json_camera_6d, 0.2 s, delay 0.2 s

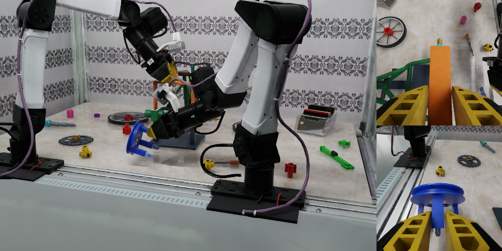R -95 16 1107, -89 35 29, 20 -27 94, 14. L -45 -130 1233, 62 78 5, -24 25 -94, 25. Camera 398, 1 -96 -27
{"right": {"position": [-0.095, 0.016, 1.107], "rotation": [-0.404, -0.899, -0.169, 0.203, -0.268, 0.942], "gripper": 0.014}, "left": {"position": [-0.045, -0.130, 1.233], "rotation": [0.744, -0.574, -0.343, -0.240, 0.250, -0.938], "gripper": 0.025}}

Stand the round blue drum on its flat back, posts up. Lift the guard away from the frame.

{"right": {"position": [-0.095, 0.003, 1.107], "rotation": [-0.641, -0.720, -0.267, 0.094, -0.419, 0.903], "gripper": 0.000}, "left": {"position": [-0.063, -0.154, 1.230], "rotation": [0.760, -0.598, -0.256, -0.123, 0.254, -0.959], "gripper": 0.000}}
